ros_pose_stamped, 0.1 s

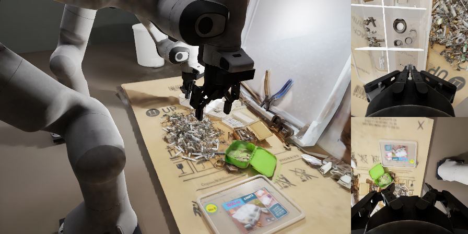R 329 -303 302, -3 1 -100, -100 1 3, 85. L 567 270 50, -2 1 -100, -89 -46 1, 4. Camera -20 -766 647, 38 76 -53, 90 -44 0
right_pose: {position: {x: 0.3289, y: -0.3031, z: 0.3017}, orientation: {x: 0.704, y: -0.710, z: -0.012, w: 0.008}}
right_gripper: {position: 0.0850}
left_pose: {position: {x: 0.5672, y: 0.2699, z: 0.0498}, orientation: {x: 0.855, y: -0.519, z: -0.009, w: 0.002}}
left_gripper: {position: 0.0044}

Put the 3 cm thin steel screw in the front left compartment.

left_pose: {position: {x: 0.5757, y: 0.2651, z: 0.0459}, orientation: {x: 0.854, y: -0.520, z: -0.003, w: 0.002}}
left_gripper: {position: 0.0002}
